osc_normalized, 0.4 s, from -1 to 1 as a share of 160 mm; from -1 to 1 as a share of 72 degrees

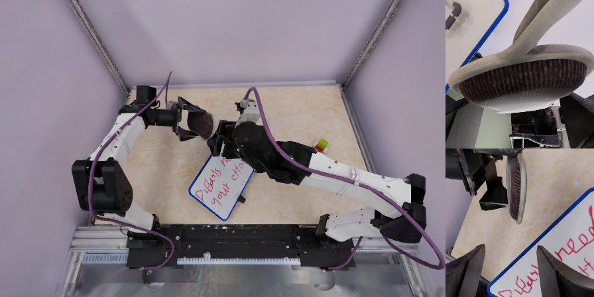R 232 54 308, 75 53 -40, 31 -81 -50, 55. L 332 121 263, 17 -92 -35, 59 -19 79, 81. Camera -108 19 861, 49 4 -87, 0 -100 -4

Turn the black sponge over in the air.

[0.000, 0.000, -0.003, -0.004, 0.000, 0.000, -0.25, 0.006, 0.004, -0.007, 0.004, 0.002, -0.003, 0.10]
